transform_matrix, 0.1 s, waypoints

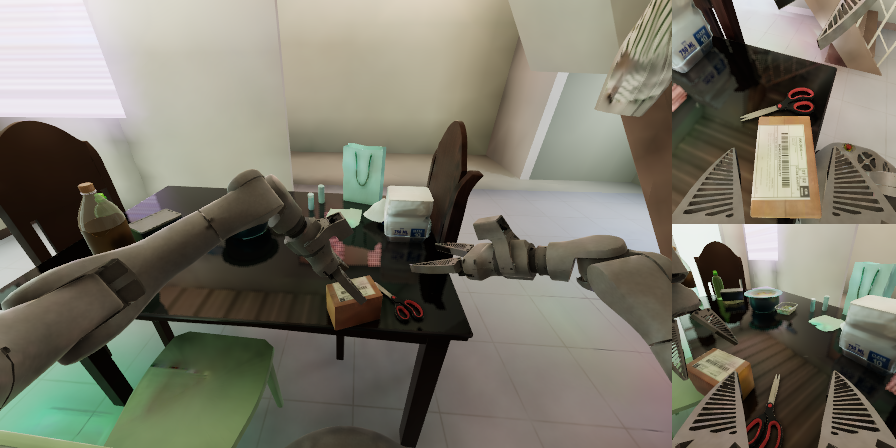R 464 -222 178, 64 62 -45, 70 -71 0, 119. L 431 -22 118, 17 -54 -83, -95 -30 0, 119. Base. Camera -117 24 623, 86 0 -51, 0 -100 0
right matrix: 0.321 0.701 0.637 0.464 0.320 -0.713 0.624 -0.222 0.891 0.003 -0.453 0.178; gripper: 0.119
left matrix: 0.247 -0.955 0.167 0.431 -0.789 -0.298 -0.538 -0.022 0.563 0.001 -0.826 0.118; gripper: 0.119
base: 0.000 0.000 0.000

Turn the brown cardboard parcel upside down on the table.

right matrix: 0.325 0.699 0.638 0.464 0.323 -0.716 0.620 -0.222 0.889 0.004 -0.458 0.178
left matrix: 0.249 -0.955 0.161 0.431 -0.791 -0.296 -0.535 -0.026 0.559 0.005 -0.829 0.112
base: -0.001 0.000 -0.001
